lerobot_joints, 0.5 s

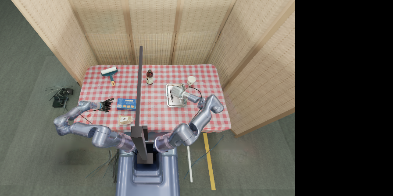R joints 46 -70 3 -67 -115 46 -22, 472 -269 114, 22 -19 -95, 42 91 -9, 54, tips -20 90 124, -32 136 142, -36 76 94, -43 81 71, -59 82 62. L joints -17 -66 -53 -89 -93 36 66, 382 295 129, 69 -72 -8, 18 29 -94, 96, tips 10 72 136, 21 154 138, 28 70 89, 39 77 69, 54 78 61. Camera -191 -40 1309, 45 3 -89, 2 -100 -2
{"right_j1.pos": 46.0, "right_j2.pos": -70.1, "right_j3.pos": 3.4, "right_j4.pos": -67.4, "right_j5.pos": -115.5, "right_j6.pos": 46.2, "right_j7.pos": -22.1, "right_grip.pos": 54, "right_thumb_x.pos": -20.2, "right_thumb_y.pos": 89.7, "right_thumb_z.pos": 123.8, "right_index_x.pos": -31.7, "right_index_y.pos": 135.7, "right_index_z.pos": 141.9, "right_middle_x.pos": -35.6, "right_middle_y.pos": 75.9, "right_middle_z.pos": 94.0, "right_ring_x.pos": -43.5, "right_ring_y.pos": 80.9, "right_ring_z.pos": 70.7, "right_little_x.pos": -59.2, "right_little_y.pos": 82.0, "right_little_z.pos": 61.7, "left_j1.pos": -17.3, "left_j2.pos": -66.1, "left_j3.pos": -52.9, "left_j4.pos": -89.4, "left_j5.pos": -93.5, "left_j6.pos": 35.6, "left_j7.pos": 65.8, "left_grip.pos": 100, "left_thumb_x.pos": 9.7, "left_thumb_y.pos": 71.8, "left_thumb_z.pos": 136.0, "left_index_x.pos": 20.5, "left_index_y.pos": 153.6, "left_index_z.pos": 138.3, "left_middle_x.pos": 27.9, "left_middle_y.pos": 70.0, "left_middle_z.pos": 89.3, "left_ring_x.pos": 38.6, "left_ring_y.pos": 76.5, "left_ring_z.pos": 69.3, "left_little_x.pos": 54.3, "left_little_y.pos": 78.3, "left_little_z.pos": 60.6}

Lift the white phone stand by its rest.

{"right_j1.pos": 40.5, "right_j2.pos": -76.4, "right_j3.pos": 1.9, "right_j4.pos": -51.5, "right_j5.pos": -122.9, "right_j6.pos": 58.5, "right_j7.pos": -29.8, "right_grip.pos": 40, "right_thumb_x.pos": -19.1, "right_thumb_y.pos": 92.6, "right_thumb_z.pos": 120.5, "right_index_x.pos": -32.1, "right_index_y.pos": 130.8, "right_index_z.pos": 141.5, "right_middle_x.pos": -35.6, "right_middle_y.pos": 75.9, "right_middle_z.pos": 94.0, "right_ring_x.pos": -43.5, "right_ring_y.pos": 80.9, "right_ring_z.pos": 70.7, "right_little_x.pos": -59.2, "right_little_y.pos": 82.0, "right_little_z.pos": 61.7, "left_j1.pos": -17.1, "left_j2.pos": -65.9, "left_j3.pos": -52.7, "left_j4.pos": -89.4, "left_j5.pos": -93.1, "left_j6.pos": 35.7, "left_j7.pos": 65.6, "left_grip.pos": 99, "left_thumb_x.pos": 9.7, "left_thumb_y.pos": 71.7, "left_thumb_z.pos": 136.1, "left_index_x.pos": 20.5, "left_index_y.pos": 153.6, "left_index_z.pos": 138.3, "left_middle_x.pos": 27.9, "left_middle_y.pos": 70.0, "left_middle_z.pos": 89.3, "left_ring_x.pos": 38.6, "left_ring_y.pos": 76.5, "left_ring_z.pos": 69.3, "left_little_x.pos": 54.3, "left_little_y.pos": 78.3, "left_little_z.pos": 60.6}
